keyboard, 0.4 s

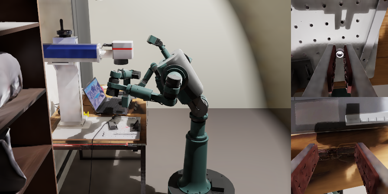R -73 754 2104, -49 87 8, 17 0 98, 36. L -133 776 1817, -4 100 2, 9 -1 100, 7. Base. Head 17 64. Camera 855, 0 34 94, 100 0 0

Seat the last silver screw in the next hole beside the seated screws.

R> x1 L> a71 r1 s80 i4 j3 x7
